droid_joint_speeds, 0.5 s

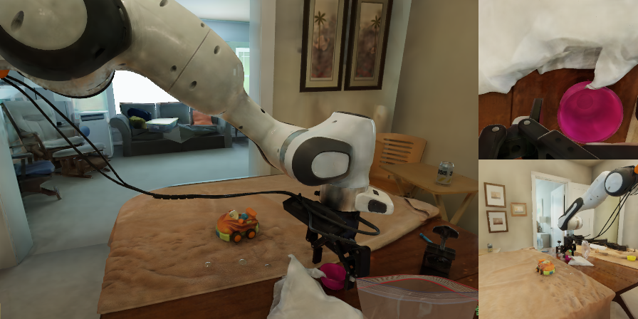R joints -8 51 -13 -77 13 125 -9, 695 -222 27, -3 1 -100, 25 97 0, 88. Camera 226 -455 420, 63 73 -27, 75 -66 0

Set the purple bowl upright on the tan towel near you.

[0.00, 0.00, 0.00, 0.00, 0.00, 0.00, 0.00, 0.00]
